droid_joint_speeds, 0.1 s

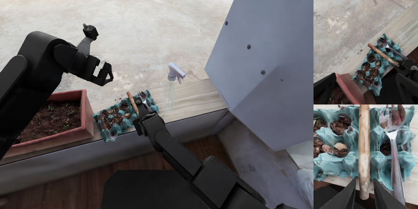R joints -8 -3 46 -82 -4 -18 54, 477 78 47, 50 28 -82, 48 -88 0, 29. L joints 28 -39 -29 114 44 14 -86, 544 214 276, 43 -20 -88, -43 -90 0, 99. Torso joints 140. Base. Camera 218 25 624, 51 -1 -86, 0 -100 1

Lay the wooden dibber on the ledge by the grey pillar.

[0.00, 0.00, 0.00, 0.00, 0.00, 0.00, 0.00, 1.00, 0.00, 0.00, 0.00, 0.00, 0.00, 0.00, 0.00, 0.01, 0.000, 0.000, 0.000, 0.00]
